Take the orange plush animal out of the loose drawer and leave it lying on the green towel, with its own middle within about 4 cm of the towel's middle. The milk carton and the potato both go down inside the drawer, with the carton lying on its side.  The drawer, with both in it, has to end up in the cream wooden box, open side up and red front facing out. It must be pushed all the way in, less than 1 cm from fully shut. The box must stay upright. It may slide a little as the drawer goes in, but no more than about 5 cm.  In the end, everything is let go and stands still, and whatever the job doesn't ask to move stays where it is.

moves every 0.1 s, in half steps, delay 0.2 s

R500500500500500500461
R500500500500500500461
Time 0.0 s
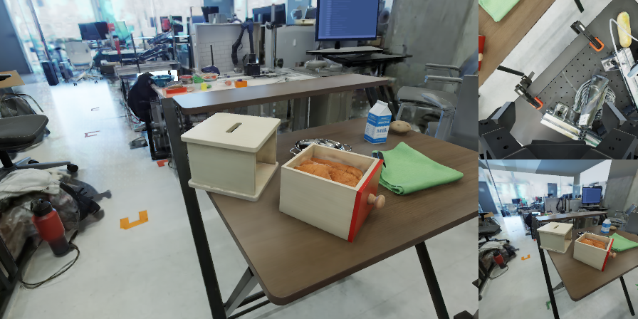C527 R604485305498600498592501462085

R500500500500500500461
hold
R500500500500500500469
R500500500500500500483
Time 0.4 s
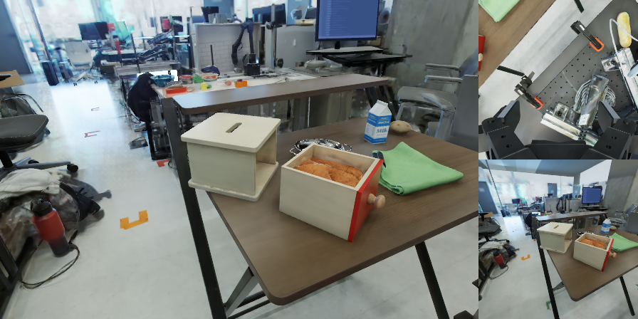C527 R604485305498600499592501462070

hold
hold
hold
R496502508
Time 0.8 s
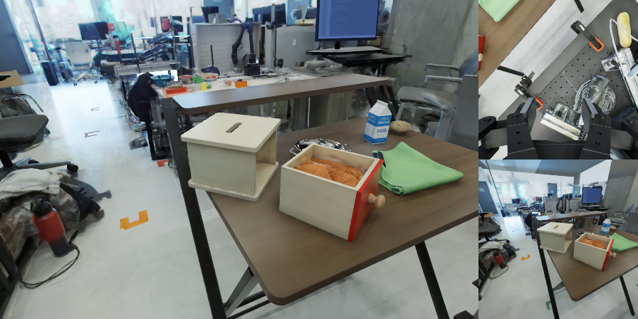C527 R604485306498600499592501462046

R480510534500504500500
R454524570500508500500
R421546612500514498500
R379574647500520498500
R333608669500524498500
R357594635500518498500
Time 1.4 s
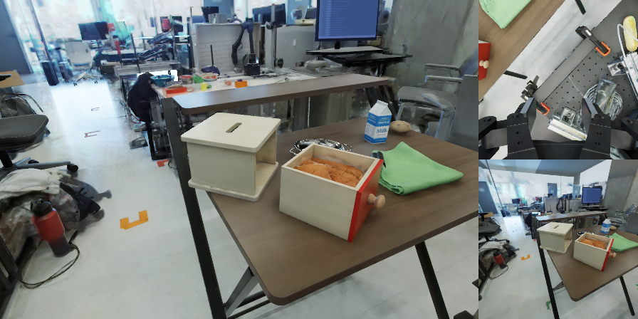C527 R598488315498600499591501458046

R325624631500520498500
R295652619500522498500
R330628589500518498500
R302654579500520498500
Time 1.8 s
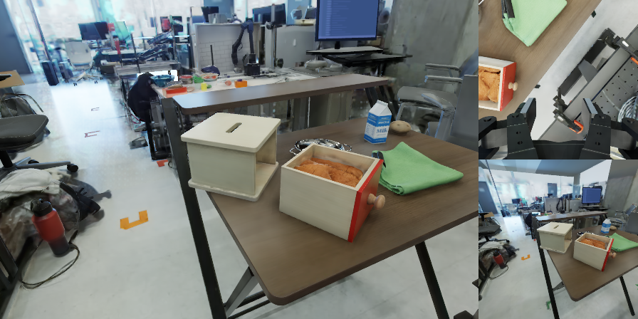C527 R581499331499600499587501451046

R290672559502520498500
R332640539502516498500
R328650525502516498500
R346640509500514498500
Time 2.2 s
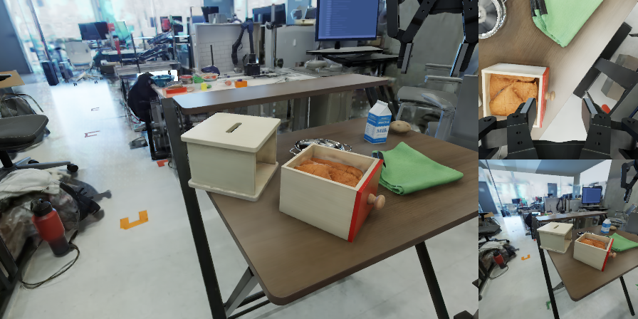C527 R558516342499600499583500444046

R372620503500510498500
R410588498500508500500
R444556496
R472532496
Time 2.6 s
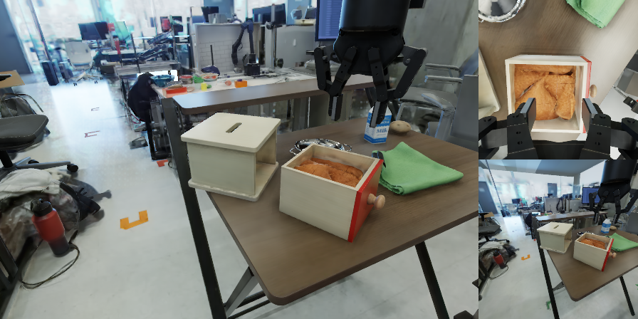C527 R538534344500600500579500439046

R486516496
R494508498
R496504498
hold
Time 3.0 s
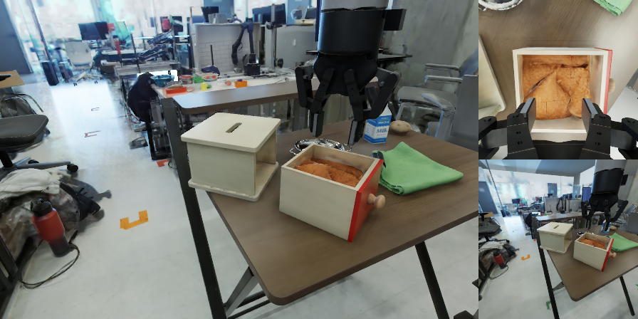C527 R534537344500600500578500438046

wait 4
R502530502
R500586502
R502616502
R502604500
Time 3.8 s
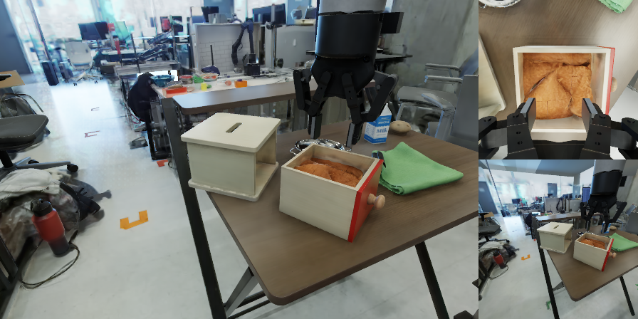C527 R534539344500600500578500438046

R502576498
R504546498
R504526498
R502512498
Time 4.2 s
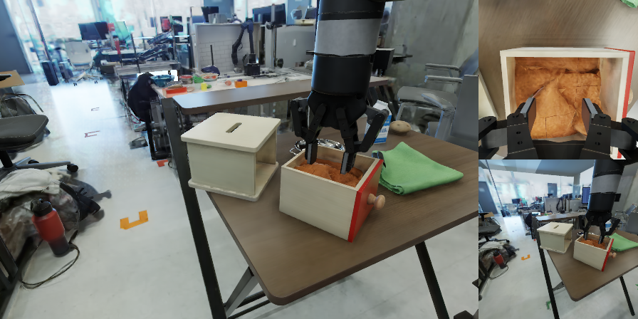C527 R534550344500600500578501438046

R502502498
R502496500
R502494500
R502492500
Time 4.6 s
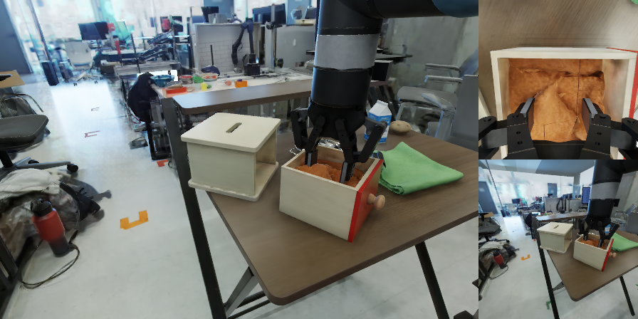C527 R534553344500600500578500438046

R500492500
R500492500
R498492502
R498494502
R498496502
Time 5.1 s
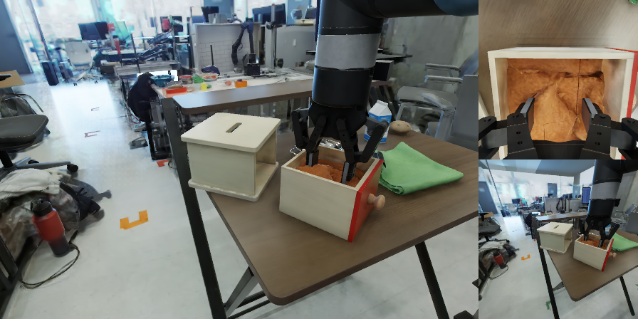C527 R534553343500600499578500438046

R498496502
hold
hold
hold
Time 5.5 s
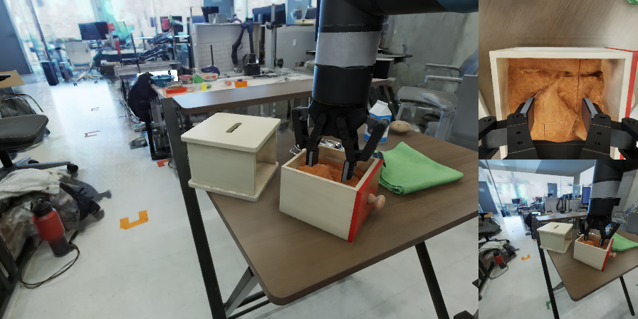C527 R534552344500600500578500438046

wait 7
R500502500500498500460
R500502500500498500460
R500502500500498500460
hold
R500502500500500498463
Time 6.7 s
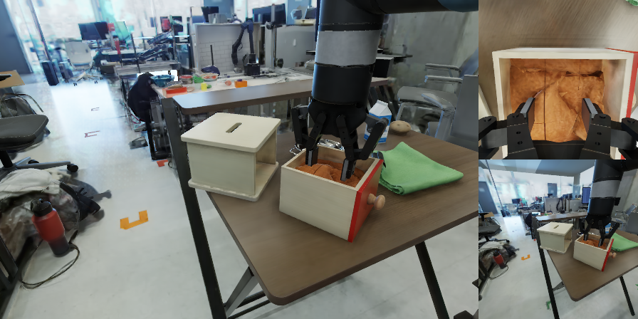C527 R534552344500600500578500438042

R500502498500500498470
R500502498500500498470
R500502498498500500470
hold
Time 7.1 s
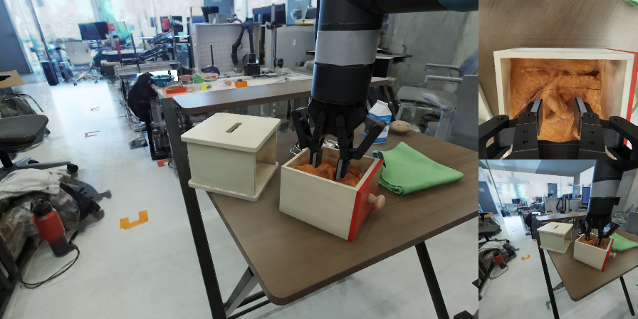C527 R534552344500600500579500438030

hold
hold
R502466502
R502386502
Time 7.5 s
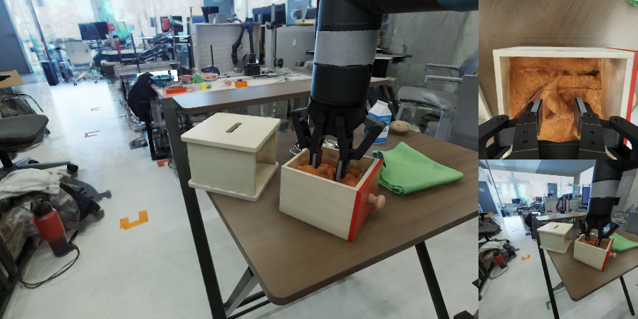C527 R534552344500600500579500439030

R506308496
R508284490
R508322490
R508376492
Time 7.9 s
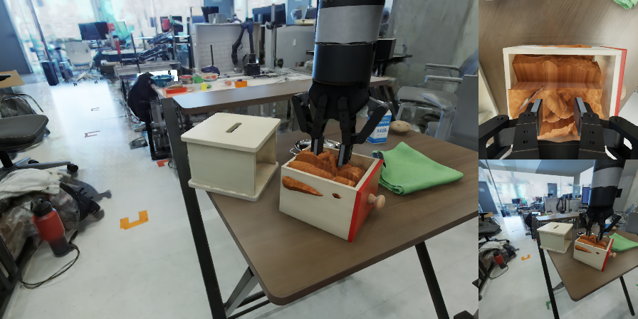C527 R534543343500600499579499438030

R506428494
R504460498
R502480500
R500494502
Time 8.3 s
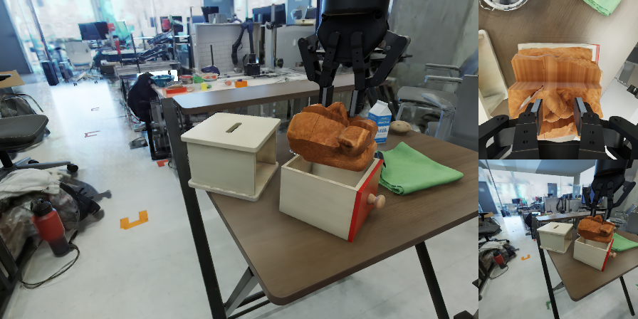C527 R535524342500600499579499438030

R498504502
R498510502
R498512502
R498512502
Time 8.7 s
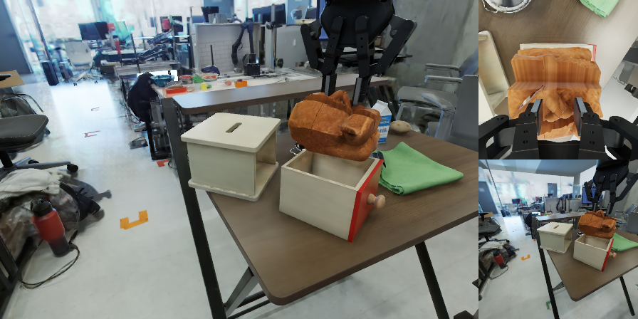C527 R535522342500600500579500438030

R500512500
R500512498
R500508498
R500506498
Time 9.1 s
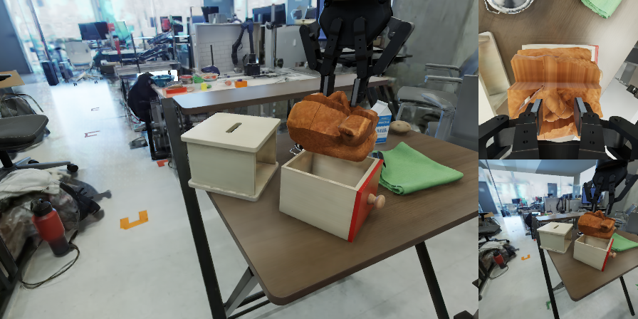C527 R535523343499600500579501438030

hold
hold
hold
hold
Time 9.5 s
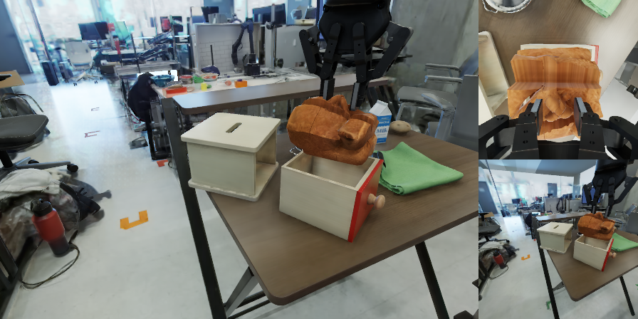C527 R535524343500600500579500438030

hold
R506498504500498500490
R524500518500490500490
R548502536502480500490
R578504556502468500490
R604506574502458500490
R624506583502450500490
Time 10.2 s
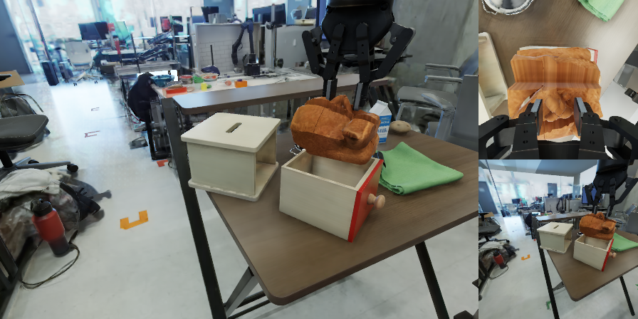C527 R537524344500600499581500441030

R636506585502448500490
R636506581502448500490
R622504569502454500490
R596502554502464500490
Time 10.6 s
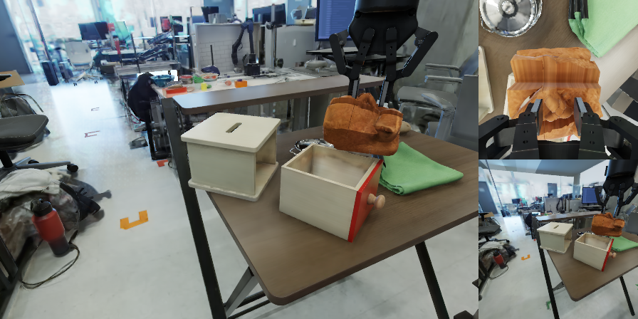C527 R550526353500600499591500458030

R566498536502476500490
R540496522502486500490
R522494512502494500490
R512494508
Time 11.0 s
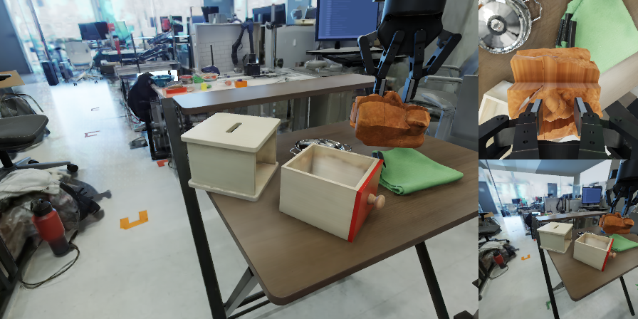C527 R562527360500600499596500473030

R506494506
R504494504
R502494502
hold
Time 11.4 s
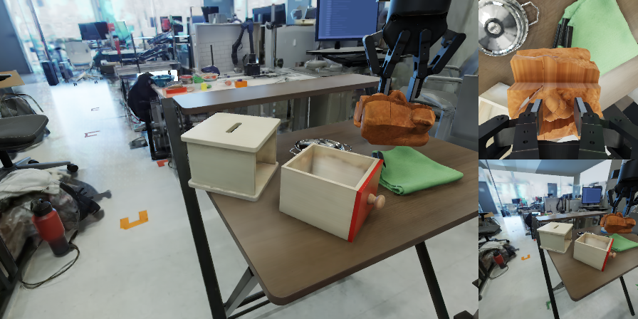C527 R564527361500600500597500475030

hold
hold
hold
hold
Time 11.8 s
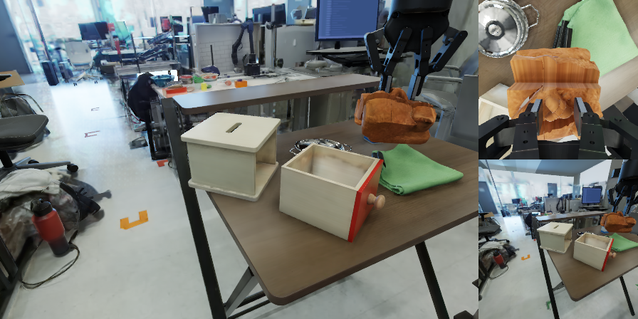C527 R565526361500600500597500475030

hold
R506512506498496500490
R528538524498486500490
R558574546498474500490
R588612564498462500490
R610636571500456500490
R616640567500454500490
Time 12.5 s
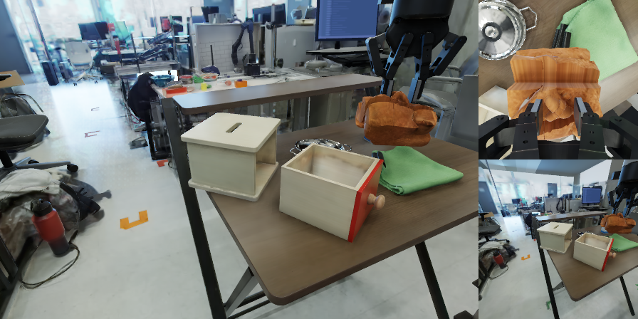C527 R568529363500600500598500479030

R600618554500462500490
R572584534498474500490
R544554520498484500490
R524532510498492500490
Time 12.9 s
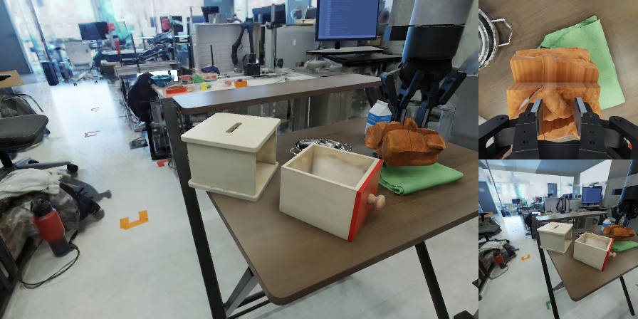C527 R581545372500600501600500498030

R512520504
R506514502
R504510500
R502508498
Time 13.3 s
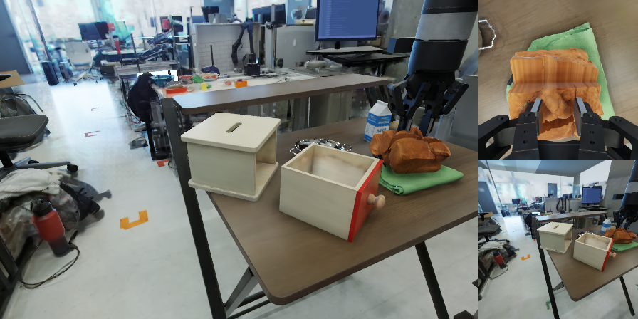C527 R584548373500600500600500502030

R500506498
R500504498
hold
hold
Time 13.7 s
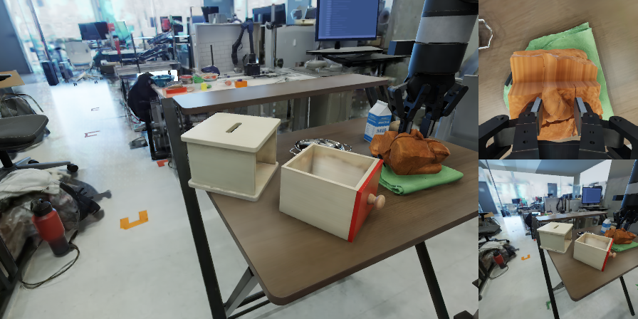C527 R585549373500600500600500502030

hold
hold
hold
hold
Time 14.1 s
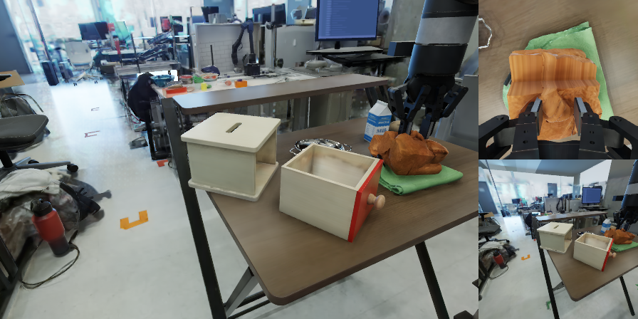C527 R585550373500600500600500502030

R500486500500500500540
R500474500500500500540
R500462500500500500540
R498452502502500500540
R498446504502500500540
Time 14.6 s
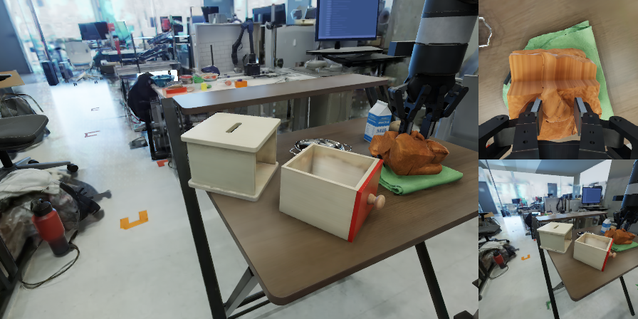C527 R585549373500600499600500502031

R498450506502500500525
R500460506502500500511
R500470506
R500478506
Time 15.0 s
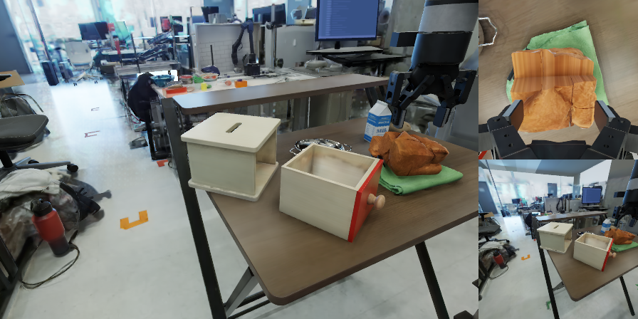C527 R585545372500600499600500502070

R498482506
R498484506
R498486506
R500490504
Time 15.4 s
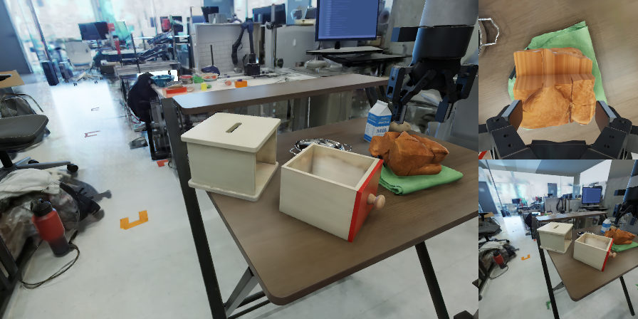C527 R585543373500600499600500502072

R500494502
hold
hold
hold
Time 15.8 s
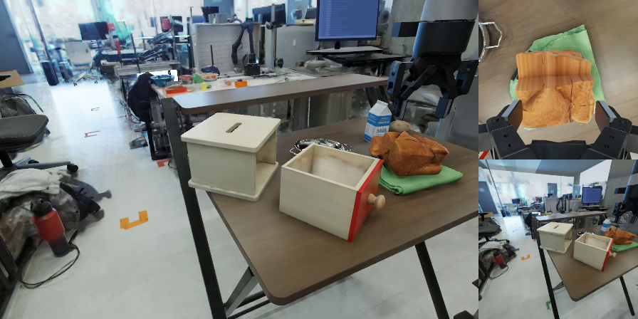C527 R585541373500600500600500502072

R500504498
R500504498
R500504498
R500504498
R500504498
R500504498
R500504502
R500508512506498500500
R500512526512498502500
R500518542520498502500
R502524558528500502500
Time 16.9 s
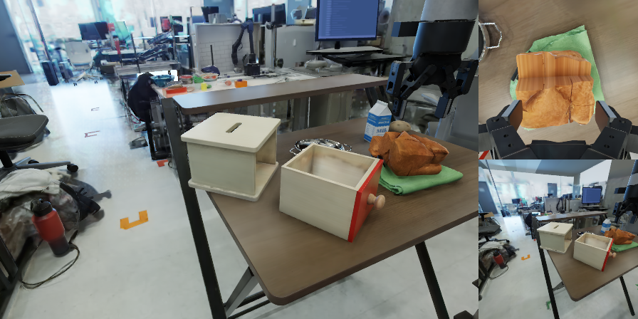C527 R585541374500600501600500502072

R504526572536500502500
R506526582542500502500
R508524590548500502500
R510520592552500502500
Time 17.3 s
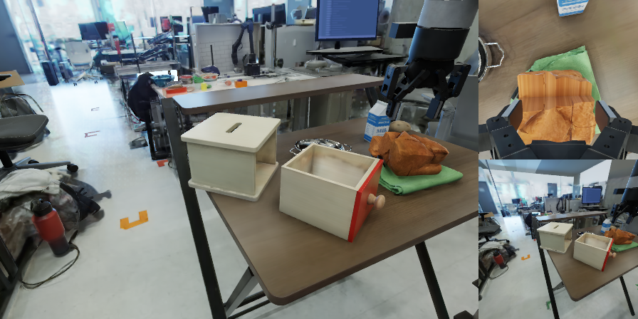C527 R584543380499599512600500503072

R512514590556500502500
R514506584558500502500
R516498576558502502500
R516490566558502502500
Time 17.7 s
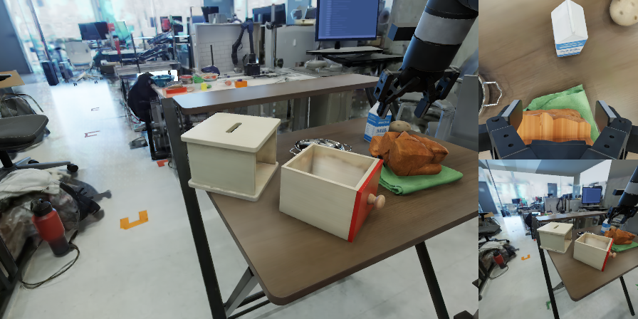C527 R585546391498595533600501503072

R518486556554502502500
R518482546552502500500
R516480536546502500500
R516480526540502500500
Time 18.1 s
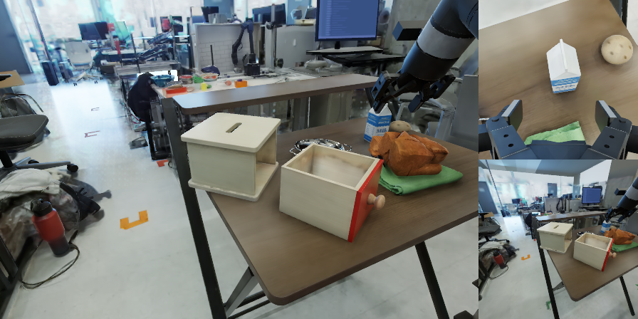C527 R586544400498582557600501503072

R514482518532502500500
R512488512524502500500
R510494508514500500500
R508498504508500500500
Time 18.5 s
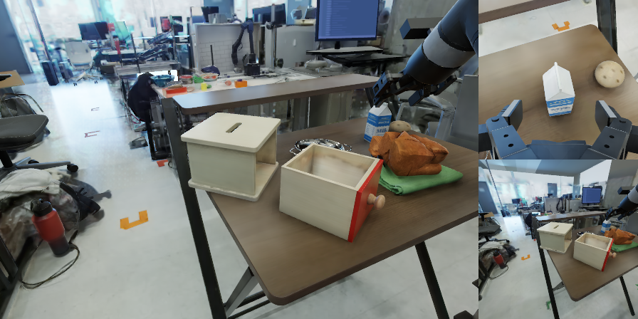C527 R587542403498573568600500503072

R506502502
R504504502
R504504502
R504504502
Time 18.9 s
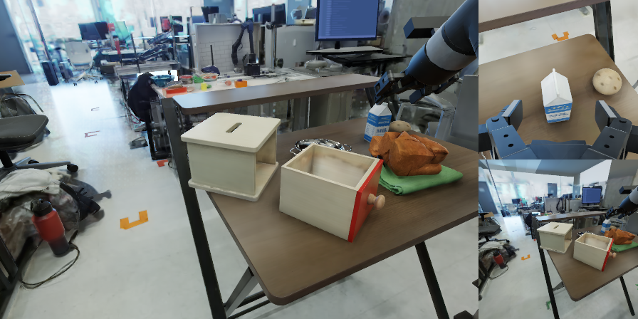C527 R588541403498570572600500503072

R504504502
R502502500
hold
hold
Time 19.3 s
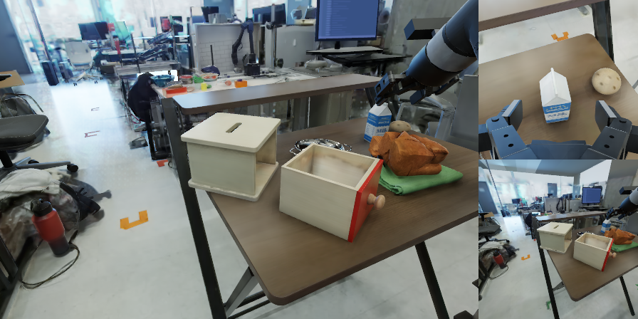C527 R589541403498570572600500503072

hold
R494528518500490500500
R490586550500470500500
R488614564500460500500
R490602558500464500500
R492572540500474500500
